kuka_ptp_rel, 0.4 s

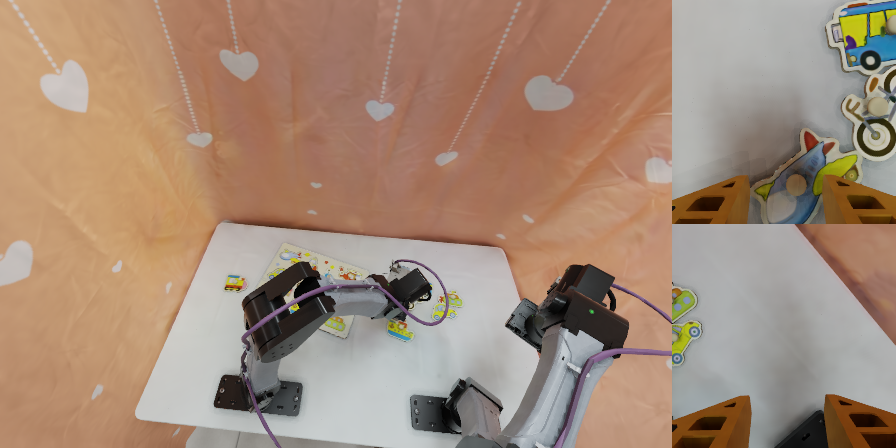R joints -35 52 60 -77 4 4, 140 -342 198, 26 -27 -93, -65 -76 4, 33. L joints -57 104 61 -22 -18 -34, 261 -80 40, 48 -17 -86, -33 -94 0, 33. Camera -109 62 811, 63 3 -78, 9 -100 3

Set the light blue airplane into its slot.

R: PTP_REL {A1 -3.66, A2 -0.01, A3 1.45, A4 -1.47, A5 -0.87, A6 -2.49}
R: GRIP(33.8)
L: PTP_REL {A1 -0.18, A2 0.00, A3 0.00, A4 0.00, A5 0.00, A6 -0.01}
L: GRIP(33.7)
